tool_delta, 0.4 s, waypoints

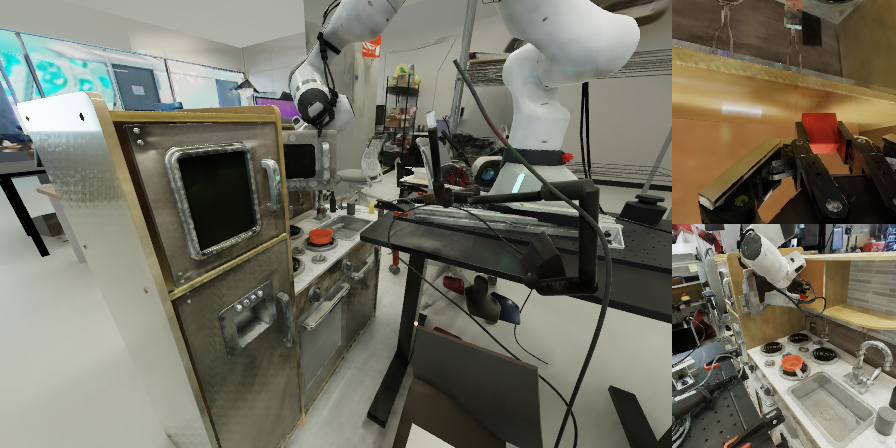R -239 154 811, -82 57 9, -10 0 -99, 30. Camera 428, 0 38 92, 100 0 0

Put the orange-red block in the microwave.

R502496513502500501470
